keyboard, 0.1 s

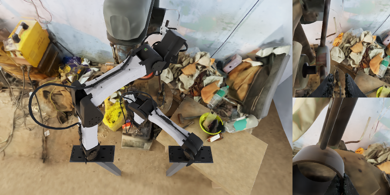R -72 973 610, 11 4 99, 94 -34 -9, 6. L 93 511 542, 21 51 84, 98 -5 -22, 16. Camera 1338, 0 86 51, 100 0 0

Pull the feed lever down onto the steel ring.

R> a1 r2 l4 x6 L> d2 r1 w1 x1
